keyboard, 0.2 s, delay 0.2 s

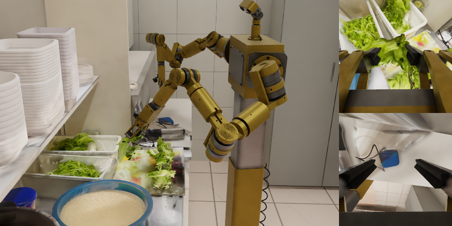R -48 753 2306, 1 100 -1, -10 1 99, 91. L -165 652 1449, -51 80 30, 51 0 86, 50. Camera 842, 0 34 94, 100 0 0

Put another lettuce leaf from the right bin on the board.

L> d8 f8 s7
